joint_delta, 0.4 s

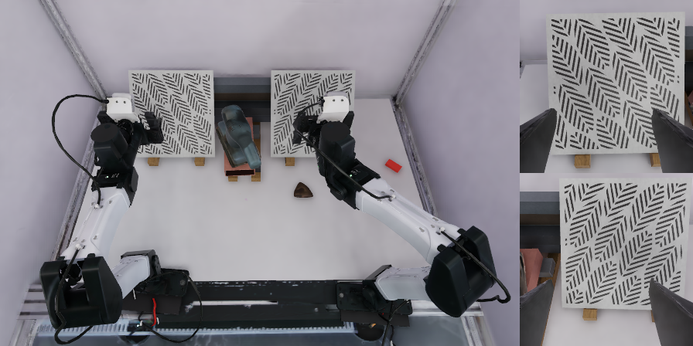R joints 38 76 56 12 30 5, 382 -114 293, 99 13 -10, 12 -99 -1, 80. L joints 10 59 38 17 7 1, 370 355 272, 100 6 -5, 6 -100 0, 80. Camera -173 -6 928, 51 4 -86, 8 -100 0

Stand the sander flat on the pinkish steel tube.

R479480466542518483501 L500500500500500500501
